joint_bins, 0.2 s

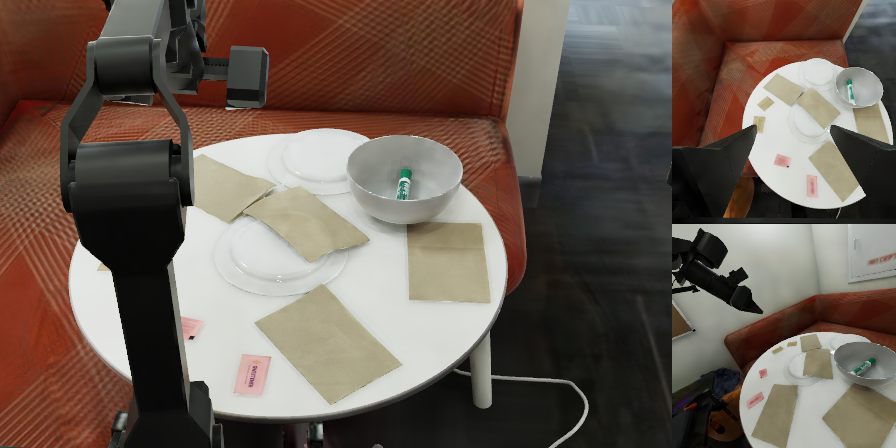R joints 9 93 86 -46 3 7, 424 57 286, 60 5 -80, 2 -100 -4, 86. Camera -437 -162 790, 79 5 -62, 6 -100 0

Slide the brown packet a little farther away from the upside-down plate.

141 167 148 127 133 143 255
